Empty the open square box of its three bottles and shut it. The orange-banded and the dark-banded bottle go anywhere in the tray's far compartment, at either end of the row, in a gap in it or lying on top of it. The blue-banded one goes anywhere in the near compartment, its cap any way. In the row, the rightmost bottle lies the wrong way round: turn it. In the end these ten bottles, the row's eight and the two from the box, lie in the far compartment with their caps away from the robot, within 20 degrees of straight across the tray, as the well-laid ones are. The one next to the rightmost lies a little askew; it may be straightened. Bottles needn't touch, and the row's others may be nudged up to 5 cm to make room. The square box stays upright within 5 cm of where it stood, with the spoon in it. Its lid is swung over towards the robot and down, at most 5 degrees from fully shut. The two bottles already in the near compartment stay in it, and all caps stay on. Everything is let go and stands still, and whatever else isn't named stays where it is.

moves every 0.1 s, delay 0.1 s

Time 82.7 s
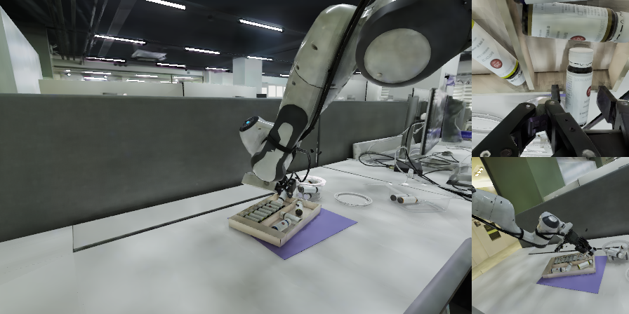C512 R547581461543581540431501572039e561469341

R500499499500500500461
R501499499500500500464
R502499498500500500474
R502499498500500500477
R502499498500500500477
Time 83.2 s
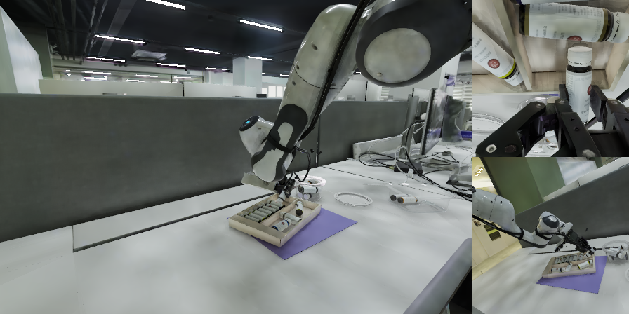C512 R546581461542581541430500572024e561469341

R502499498500500500477
R502499498
R502499498
R502499498
R501499498
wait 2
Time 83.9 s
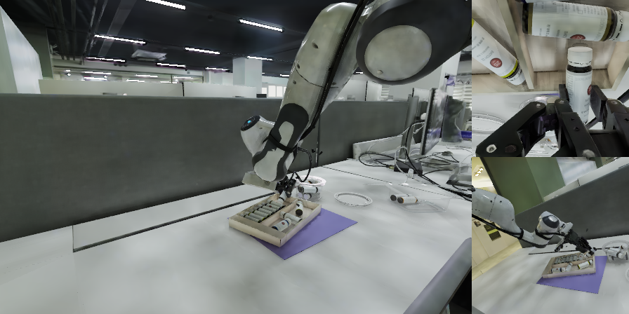C512 R547581461542581540430500572024e561468340

hold
hold
R496494497
R495489493
R487475486
R481461481
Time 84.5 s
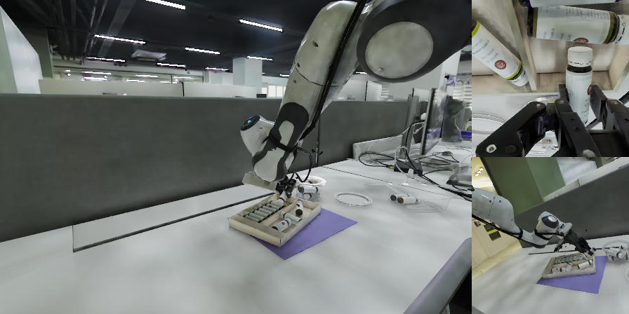C512 R546580459541582540430500572024e561466339

R481456480497514504490
R485457480493528508490
R495471486490546516490
R499484495489558522490
R502497503492566527490
